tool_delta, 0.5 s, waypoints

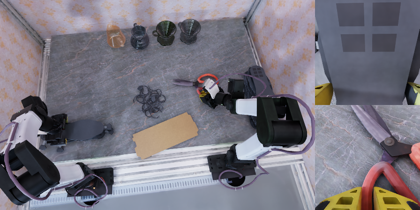R 206 865 352, -62 64 45, 60 1 80, 10. L -426 829 165, 1 100 -1, -10 1 99, 74. Camera 878, -2 94 33, 100 2 0

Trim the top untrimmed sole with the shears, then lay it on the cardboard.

R511491482504495505490 L495489491505498500452
